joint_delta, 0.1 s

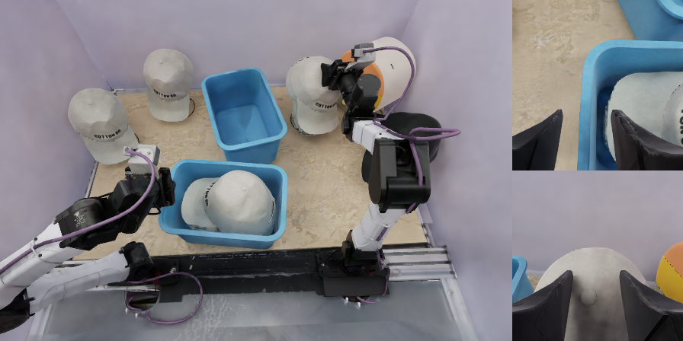R joints -2 99 61 48 -14 10, 537 -277 296, 97 20 16, 22 -97 -12, 46. L joints -58 35 47 -52 -44 -31, 181 208 237, 88 -12 -47, -12 -99 2, 46. Camera -171 -28 893, 50 -1 -87, -4 -100 -1

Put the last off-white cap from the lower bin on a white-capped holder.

R499488513465496503500 L500500500500500500501
